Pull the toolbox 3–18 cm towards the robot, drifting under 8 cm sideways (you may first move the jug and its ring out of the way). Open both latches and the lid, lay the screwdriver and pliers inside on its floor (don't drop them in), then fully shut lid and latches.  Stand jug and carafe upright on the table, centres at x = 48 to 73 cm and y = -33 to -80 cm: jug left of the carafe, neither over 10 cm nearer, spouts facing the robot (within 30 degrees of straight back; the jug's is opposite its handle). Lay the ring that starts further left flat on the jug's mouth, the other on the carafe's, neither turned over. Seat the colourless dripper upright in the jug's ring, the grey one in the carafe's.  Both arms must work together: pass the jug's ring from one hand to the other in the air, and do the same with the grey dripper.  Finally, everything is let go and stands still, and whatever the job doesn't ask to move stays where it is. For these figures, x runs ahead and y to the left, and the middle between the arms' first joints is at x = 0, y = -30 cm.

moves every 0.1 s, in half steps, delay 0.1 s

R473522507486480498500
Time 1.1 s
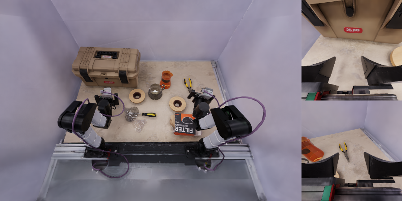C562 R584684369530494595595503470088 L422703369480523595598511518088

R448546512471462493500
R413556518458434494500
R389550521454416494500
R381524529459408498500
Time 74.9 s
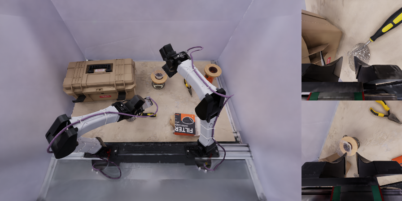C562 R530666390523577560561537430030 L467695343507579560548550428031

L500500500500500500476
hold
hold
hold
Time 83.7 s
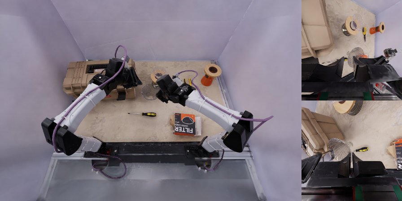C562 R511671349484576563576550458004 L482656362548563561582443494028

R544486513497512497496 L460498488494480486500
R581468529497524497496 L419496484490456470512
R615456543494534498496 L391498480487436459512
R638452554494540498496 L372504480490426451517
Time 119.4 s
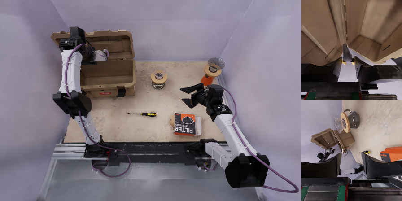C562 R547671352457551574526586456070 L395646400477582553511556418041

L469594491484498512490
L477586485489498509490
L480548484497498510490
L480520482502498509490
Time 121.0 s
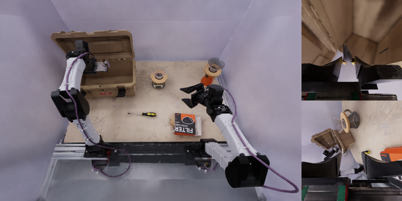C562 R547671352457551574526586456070 L390665397471585544508548413041

hold
L502502499
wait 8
L503526497488500498490
L504548493478500498490
L506586493466500496490
L504618501456500495490
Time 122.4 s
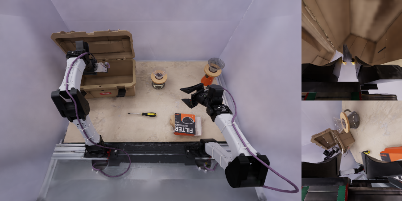C562 R547671352457551574526586456070 L391666395472587541509545411041

L504642507453500496490
L507650506453500496490
L507644504459500498490
L505634504465500500490
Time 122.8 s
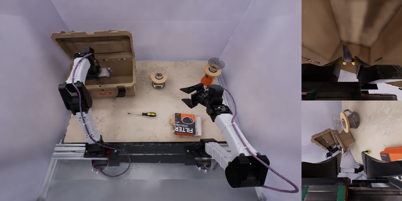C562 R547671352457551574526586456070 L391686395474594521510524403041

L504616507475500501490
L505606506481500501490
L506588508489500503490
L506582508493500502490
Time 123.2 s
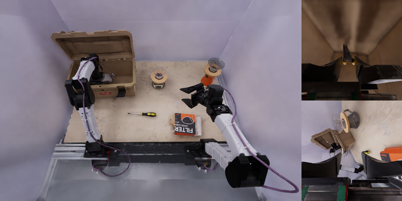C562 R547671352457551574526586456070 L391702395475596509510512401041

L506578500491500502490
L507578492489500501490
L507566490489500501490
L507552490489500501490
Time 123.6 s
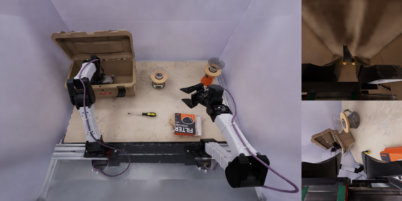C562 R547671352457551574526586456070 L390707396475596510510513401041

L507542492491500502490
L507542492491500502490
L507542492489500501490
L507540490489500501490
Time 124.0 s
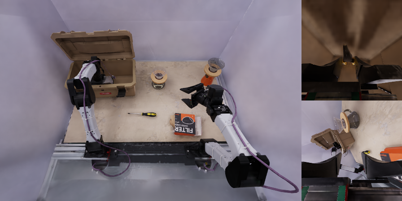C562 R547671352457551574526586456070 L390709397475596510510513401041

L507536490489500501490
L507524492493500502490
L506510495
hold
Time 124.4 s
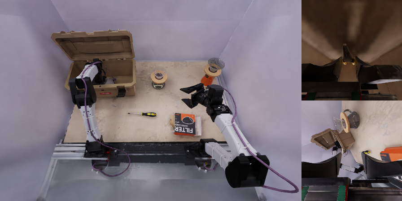C562 R547671352457551574526586456070 L391714395475597506509508401041

L500496500
L498496499
L498496499
hold
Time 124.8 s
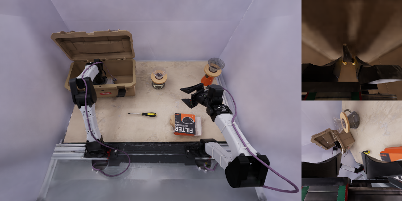C562 R547671352457551574526586456070 L391714395474596505509508401041

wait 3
L499496502
L499496502
L499496502
L499496502
L499496502
L499496502
L499496502
L499496502
L499496502500500500516
L499496502500500500516
L499496502500500500516
hold
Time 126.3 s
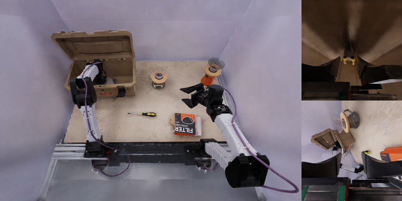C562 R547671352457551574526586456070 L391714395474596505510508401055

hold
hold
hold
L502478494497500497500
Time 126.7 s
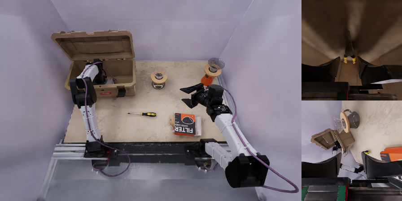C562 R547671352457551574526586456070 L391713396473596506510509401056

L503456489495500496500
L503428490499500498500
L504408493505502497500
L503380497517502499500
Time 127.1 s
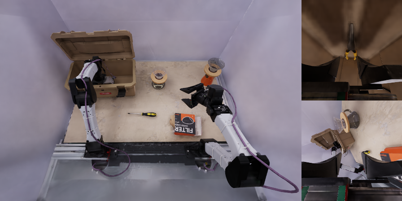C562 R547671352457551574526586456070 L391708396473596506510509401056

L501352502532502499500
L502326507546502501500
L500316508554502502500
L500342500552502501500
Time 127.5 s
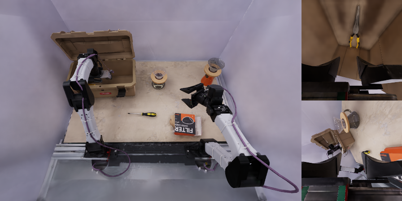C562 R547671352457551574526586456070 L391686397472594520509523403056

L502378494546502499500
L509430478528504496500
L512462466519504493500
L526482435508506488500
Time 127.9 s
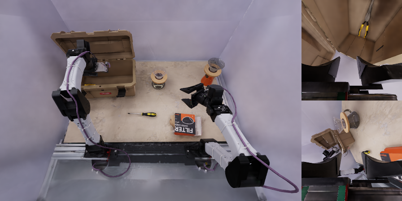C562 R547671352457551574526586456070 L392664394471587540509544411056

L539486405502508486500
L557480373499508481500
L571476352496508478500
L591492343491506474500
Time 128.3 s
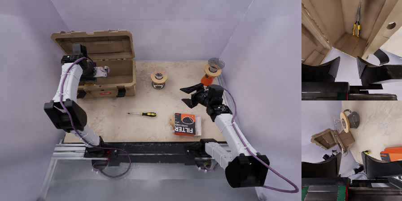C562 R547671352457551574526586456070 L396659378476588542509545411056

L610514347485508473500
L631544362480504469500
L642564374474500467500
L652576389470496468500
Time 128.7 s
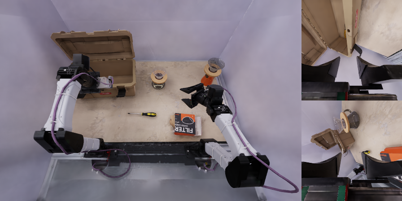C562 R547671352457551574526586456070 L413655356488590542509543410056

L656582398467494469500
L656582403467496471500
L656582405466498473500
L655578409470502476500
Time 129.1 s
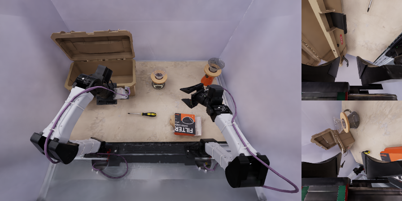C562 R547671352457551574526586456070 L438664342502595531508531405056

L655576415470508476500
L651584437470508481500
L649592461472510483500
L646604494473506486500
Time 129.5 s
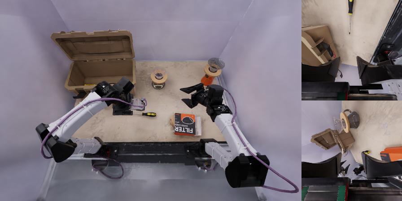C562 R547671352457551574526586456070 L461672329512598518501518402056

L644610514474506488500
L635614536478504489500
L633608550480504490500
L619584555487504488500
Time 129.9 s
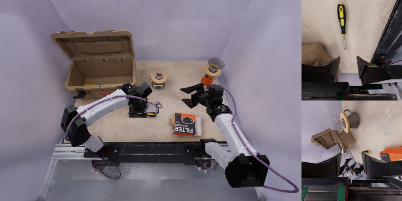C562 R547671352457551574526586456070 L479689330511599504498504400056

L603566547489504486500
L575546529493504489500
L556534515492504491500
L538522505494504492500
